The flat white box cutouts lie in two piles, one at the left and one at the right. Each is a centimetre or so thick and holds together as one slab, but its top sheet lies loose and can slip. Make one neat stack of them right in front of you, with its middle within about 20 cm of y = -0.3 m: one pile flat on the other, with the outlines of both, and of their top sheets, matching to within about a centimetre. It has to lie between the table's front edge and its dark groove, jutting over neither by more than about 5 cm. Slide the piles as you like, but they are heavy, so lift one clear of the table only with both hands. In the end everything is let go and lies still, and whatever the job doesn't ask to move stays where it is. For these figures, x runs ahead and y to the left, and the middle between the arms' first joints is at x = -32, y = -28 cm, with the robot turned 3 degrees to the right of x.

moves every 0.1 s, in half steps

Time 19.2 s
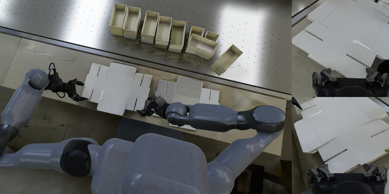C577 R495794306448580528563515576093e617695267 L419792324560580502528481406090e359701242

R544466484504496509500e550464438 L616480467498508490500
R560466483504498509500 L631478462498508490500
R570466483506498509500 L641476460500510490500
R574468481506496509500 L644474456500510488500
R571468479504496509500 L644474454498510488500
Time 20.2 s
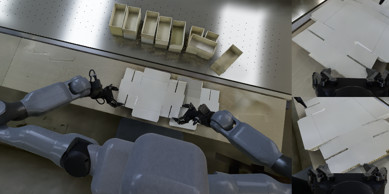C577 R545794296447581526562516577093e636686215 L470792316560580504530482406090e365683273

R561468487506496511500 L640472442498510488500
R569468488506498509500 L643470446498510488500
R579468488508500509500 L643468450498510488500
R577468488508498509500 L644468452498510488500
R574470491508496509500 L640468456500508488500
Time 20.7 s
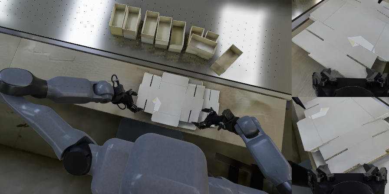C577 R572793290447580526563517576093e633690192 L497792309560580503529482406090e383676301

R562472497507496507500 L629468460500508488500e576518574
R552474497507496507500 L621468462500506488500
R532474498507494507500 L602468467500506488500
R518476499505492507500 L590468471500506488500
R496474501505492507500 L570468483500504488500
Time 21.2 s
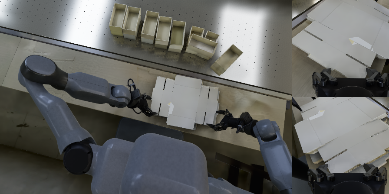C577 R591793288447580527564516575093e631692184 L514792304560580502528481406090e399680314

R484476503505492507500 L559466487500504488500
R470476503505490507500 L545468490500504490500
R466476502505492507500 L539468491502504489500
R460476503505492507500 L535470492502504487500
R460476503503492508500 L535470490500504488500
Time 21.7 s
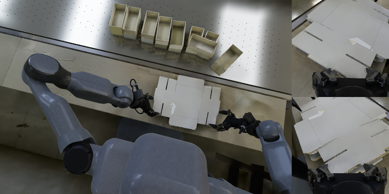C577 R593793287447580528564516575093e631692184 L517792304561579502528481406090e401680315

R458476504503490508500 L533470490500504490500
R458476505505490507500 L533470490500504490500
R458476505505490507500 L533470492500504490500
R458476504505490507500 L533470492500504490500
R462480505505490507500 L535472490500504490500
R465482506505490507500 L539476489500502490500
R465488506503490508500 L539480489500502490500
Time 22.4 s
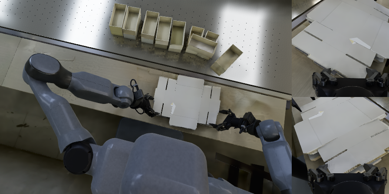C577 R594793288447580528563515576093e631692184 L517793303560580502528481406090e402681316

R464492504503490508500 L539480491500504488500
R464496502503490508500 L539484493500504488500
R462498503503492508500 L537490491500504490500
R460496501503492508500 L535490490500504490500
R459494499503492508500 L533486490500502490500
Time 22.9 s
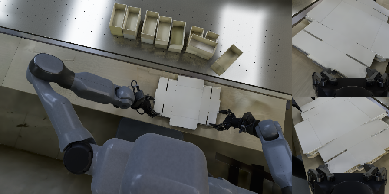C577 R595797288447580528563515576093e632691187 L518796304561579502528481406090e403683317

R457490498501492508500 L528484489500502490500
R459486497501492508500 L526482487501504492500
R457484500501492508500 L526480487499504492500
R457484500501492508500 L526480487499504492500
R457484500503492508500 L526480487499504492500
R457484500503492508500 L526480487499504492500
R457482498503492508500 L526480487499504492500
R457482498503492508500 L526480487499504492500
R457482500501492508500 L526480487499504492500
R457484500501492508500 L526480487499504492500
R457484500503492508500 L526480487499504492500
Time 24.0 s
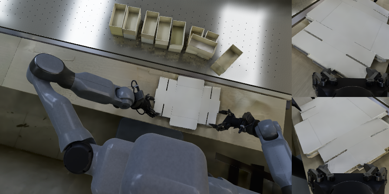C577 R595798288447580528563516576093e632691187 L518797304561579502528481406090e403683317

R457482500503492508500 L526480487499504492500
R457482500503492508500 L526480487499504492500
R471488499503494506500 L519486491499502494500
R484492499501496504500 L509490496499502496500
R492496499500498502500 L504494497500500498500
R500498500500500500500 L498498500
R508494497 L492494501
R513490496 L484490503
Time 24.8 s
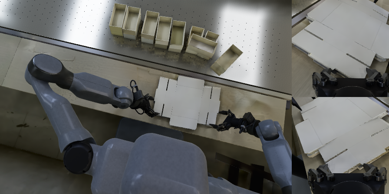C577 R595797287446580527563517576092e632691187 L517796304562578502528481406090e401682316

R524474496 L476472504
R534458498 L470458503
R535446504 L476446504
R531440505 L480444502
R521452506 L488454500
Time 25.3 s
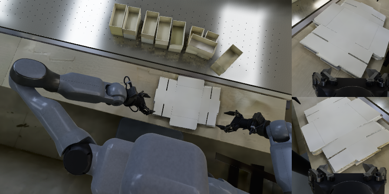C577 R601787286446580526563517576091e630693182 L510785306562578502528481406090e392676309

R516464507 L494466499
R507482503 L500482498
R503492504 L502492498
R500496502 L501496496
R500496502 L502496498
R500496502
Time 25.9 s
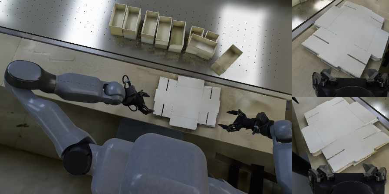C577 R603784286447580527563516576091e629693180 L509782306562578502528481406090e390675307

hold
hold
hold
hold
hold
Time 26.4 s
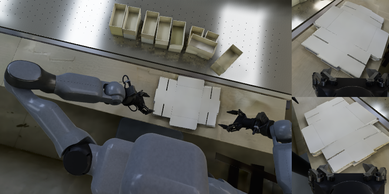C577 R603784286447580527563516576091e629693180 L510782305562578502528480406090e390675307

hold
hold
hold
hold
hold
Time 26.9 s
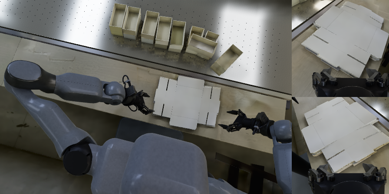C577 R603784286447580527563516576091e629693180 L510782305562578502528480406090e390674307

hold
hold
hold
hold
hold
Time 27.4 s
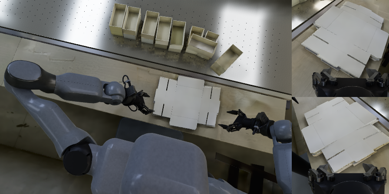C577 R603784286447580527563516576091e629693180 L510782305562578502528480406090e390674307

done
